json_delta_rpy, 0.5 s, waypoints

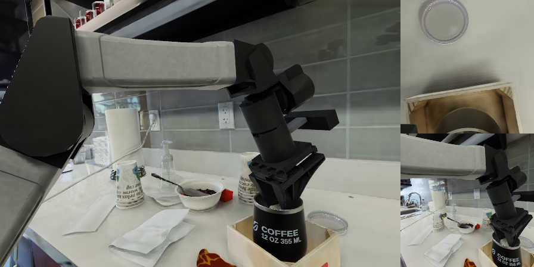R 438 -176 99, 38 -16 -91, -38 -92 0, 30. Camera 118 -324 272, 69 72 -9, 72 -69 -7

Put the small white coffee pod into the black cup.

{"arm": {"position": {"x": 1.3, "y": 0.8, "z": -1.8}, "rotation": {"roll": 0.1, "pitch": -0.2, "yaw": 0.2}, "grip": 0.31}}
